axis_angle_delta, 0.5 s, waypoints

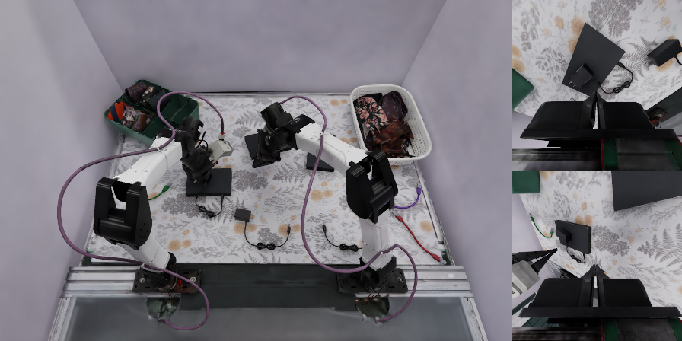R 346 39 119, 23 51 -83, 7 -86 -51, 0. L 305 218 94, 18 -25 -95, -85 -53 -2, 0. Camera -188 19 950, 52 2 -85, 0 -100 -2

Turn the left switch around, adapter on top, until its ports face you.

right position: 4.8 8.0 -3.5; rotation: 0.89 0.04 0.46 11.8
left position: -1.1 0.2 0.5; rotation: -0.30 -0.19 0.94 19.0
